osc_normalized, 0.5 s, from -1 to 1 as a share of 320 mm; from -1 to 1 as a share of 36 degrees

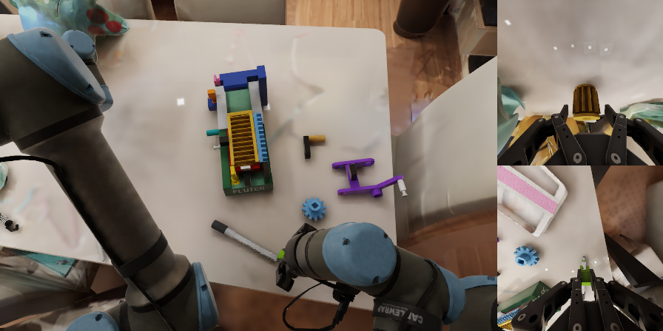R 217 12 77, 11 29 -95, -94 33 0, 20. L 585 781 53, -11 70 -71, -99 -16 0, 76. Camera 84 12 758, 45 15 -88, 16 -98 -8

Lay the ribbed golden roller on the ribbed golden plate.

[0.000, 0.000, 0.000, 0.000, 0.000, 0.000, 1.00, -0.005, 0.023, -0.023, 0.000, 0.000, 0.000, -0.64]
